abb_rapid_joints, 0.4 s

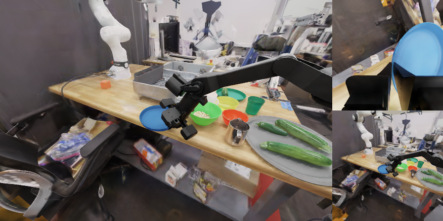R joints 44 159 132 -37 -5 -75, 435 438 28, 26 37 -89, 81 42 41, 1. Camera 12 525 390, 83 -13 -54, -15 -99 1
MoveAbsJ [43.9,158.6,131.9,-37.0,-5.1,-75.1], vmax, fine, tool0;
g_MoveTo 0.9;

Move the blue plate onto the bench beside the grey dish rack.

MoveAbsJ [43.9,158.9,131.2,-36.0,-5.1,-75.3], vmax, fine, tool0;
g_MoveTo 0.0;
